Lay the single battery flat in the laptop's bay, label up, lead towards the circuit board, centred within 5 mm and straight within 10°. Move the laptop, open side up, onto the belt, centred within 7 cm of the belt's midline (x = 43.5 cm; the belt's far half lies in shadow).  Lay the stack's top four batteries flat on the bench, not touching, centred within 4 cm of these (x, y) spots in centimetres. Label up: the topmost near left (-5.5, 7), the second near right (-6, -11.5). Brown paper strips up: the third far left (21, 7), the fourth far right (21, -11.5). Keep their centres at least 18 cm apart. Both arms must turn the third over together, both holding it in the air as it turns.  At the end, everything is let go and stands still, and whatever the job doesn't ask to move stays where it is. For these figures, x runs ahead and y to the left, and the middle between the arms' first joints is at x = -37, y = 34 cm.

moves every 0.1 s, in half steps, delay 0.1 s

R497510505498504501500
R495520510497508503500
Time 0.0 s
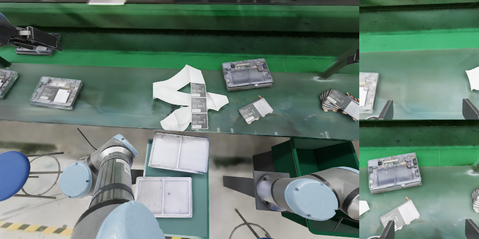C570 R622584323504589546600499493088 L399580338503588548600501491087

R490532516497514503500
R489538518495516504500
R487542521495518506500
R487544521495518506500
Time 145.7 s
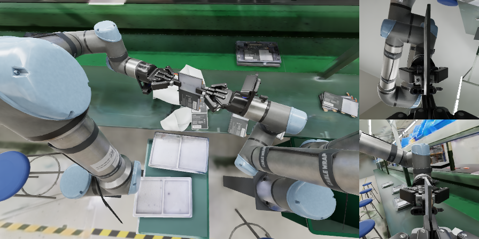C570 R511613321410511543544507590005 L498614327590489457544507590005

R500500500673480415495 L498500501671480418495
R500500500677480414495 L498500501673480417495
R500500500679480414495 L498500501677480416495
R500500500671480418495 L498500501668480419495
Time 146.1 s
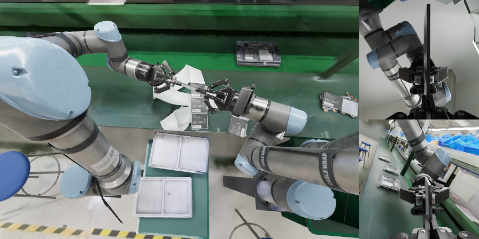C570 R511613321410511543529441575005 L498614327590489457529439574005

R500500500662480421495 L498500501659482424495
R499500498640484432495 L498500501637484435495
R499500498618486443495 L498500501613486446495
R499502498582490460495 L498500501579490463495
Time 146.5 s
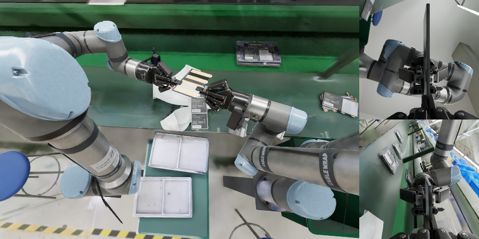C570 R511613321411511543501404527005 L498614327589489456501403525005

R500502500551494476495 L498500501547494477495
R500500500527496487495 L500500500526496488495
R500502500513498494495 L501500502513498494495
R500502500505498496495 L501500502506498498495
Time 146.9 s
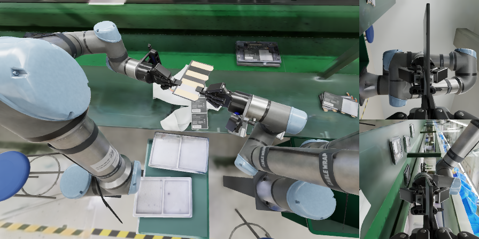C570 R511613321411511543491401506005 L498614327589489457491401506005

hold
L499500502500500500539
L498500501500500500539
L498500501500500500539
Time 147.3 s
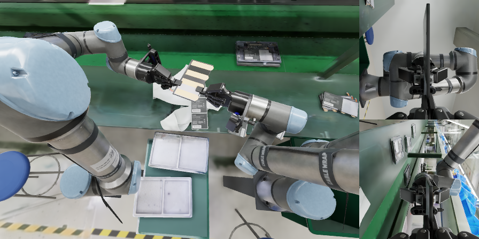C570 R511613321410511543490401504005 L498614327590489457490401505005

L498500501500500500539
L500500500500500500529
L500500500500500500513
hold
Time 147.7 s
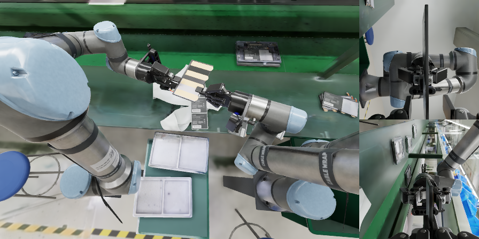C570 R511614321410511543490401505005 L498614327590489457490401504044

hold
hold
hold
hold
